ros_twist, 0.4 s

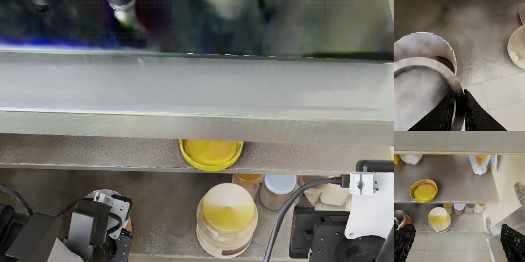R 272 -235 552, 84 0 -55, 0 -100 0, 94. L 367 103 153, 58 -16 -80, -26 -97 0, 14. Camera 35 -69 1099, 52 2 -85, 3 -100 0

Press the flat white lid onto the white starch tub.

right_twist: {linear: {x: 0.000, y: 0.000, z: 0.000}, angular: {x: 0.00, y: 0.00, z: 0.00}}
right_gripper: {position: 0.094}
left_twist: {linear: {x: 0.029, y: 0.000, z: -0.002}, angular: {x: -0.01, y: -0.02, z: 0.04}}
left_gripper: {position: 0.009}
